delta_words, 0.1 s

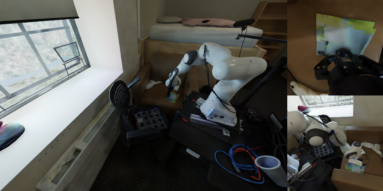R 347 904 1077, 0 100 0, -47 0 -88, 46. Camera 618, 0 65 76, 100 0 0

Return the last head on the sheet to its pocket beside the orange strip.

R up 3 away 1 close 20
